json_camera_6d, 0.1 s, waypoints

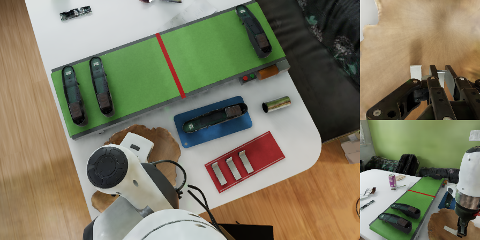R -124 160 774, -2 25 97, -94 33 -10, 18. Camera 854, 1 -24 -97
{"arm": {"position": [-0.124, 0.160, 0.774], "rotation": [0.348, 0.909, -0.230, -0.938, 0.333, -0.103], "gripper": 0.018}}

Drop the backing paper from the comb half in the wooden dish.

{"arm": {"position": [-0.126, 0.154, 0.778], "rotation": [0.369, 0.903, -0.222, -0.930, 0.356, -0.094], "gripper": 0.001}}
